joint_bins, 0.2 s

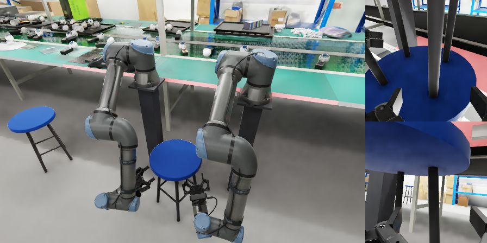R joints 90 -208 -43 -129 65 -179, -244 -58 354, 85 43 31, 42 -90 12, 88. L joints -260 -217 -27 -151 140 -26, -299 183 349, 66 -66 37, 69 72 5, 88. Camera -962 -248 1304, 75 26 -61, 32 -95 -2

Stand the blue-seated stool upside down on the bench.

127 130 123 131 127 128 208 130 131 121 131 129 127 210
